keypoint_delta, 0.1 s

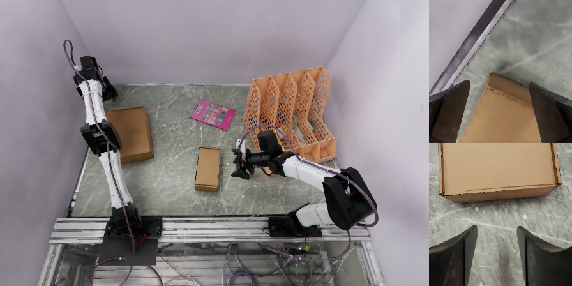R 114 869 414, -83 54 12, 15 1 99, 56. L -481 846 722, -33 86 39, 77 1 64, 83. Camera 943, 3 85 52, 100 -4 0

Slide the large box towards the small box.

R500500500499500496501500504 L500505500505502500498501494
